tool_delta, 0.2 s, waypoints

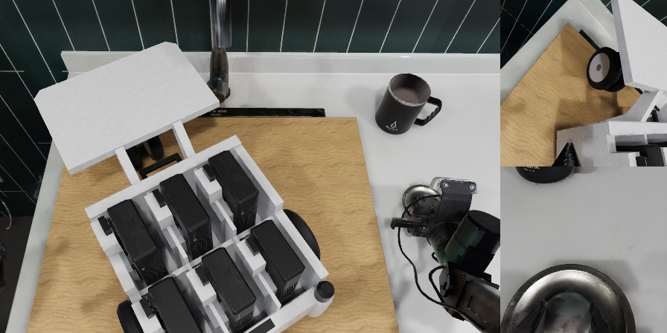R 376 731 365, 8 49 87, 100 0 -9, 29. L -291 513 179, 2 52 85, 69 -63 36, 0. Camera 753, 3 86 52, 100 -4 0

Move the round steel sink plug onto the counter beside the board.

R500500500500500500471 L500500500500500500500
